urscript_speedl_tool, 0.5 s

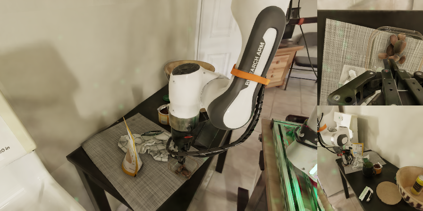R 60 500 417, 0 100 0, -57 -1 -82, 6. Camera 542, -2 54 84, 100 4 0

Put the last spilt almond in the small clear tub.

speedl(in_tool([0.000, 0.000, 0.000, 0.00, 0.00, 0.00]), a=5)
rq_move(249)
